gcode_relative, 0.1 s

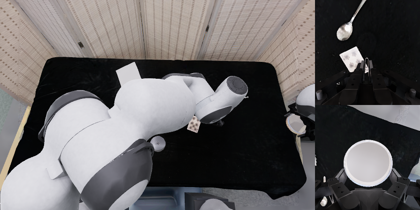R 358 -542 205, 0 0 -100, -95 -32 0, 81. L 409 -230 86, 0 2 -100, -71 -70 -2, 7. Camera 133 -9 861, 41 2 -91, 4 -100 -1

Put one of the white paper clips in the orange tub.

T1 G91 G1 X0.0 Y0.0 Z0.0 A0.0 B0.0 C0.0 S42.0
T2 G91 G1 X-5.1 Y11.7 Z-0.1 A0.0 B0.0 C0.0 S0.0
